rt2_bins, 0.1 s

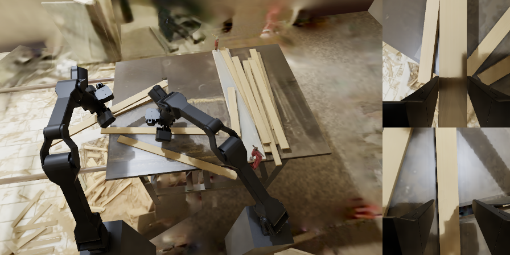R 433 65 48, 23 31 -92, 97 -16 19, 47. L 478 283 129, 31 -22 -93, -84 -51 -16, 30. Camera -139 -27 900, 54 -3 -84, -10 -99 -2

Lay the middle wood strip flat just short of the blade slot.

0 128 128 128 128 128 128 115 128 127 128 128 128 128 199
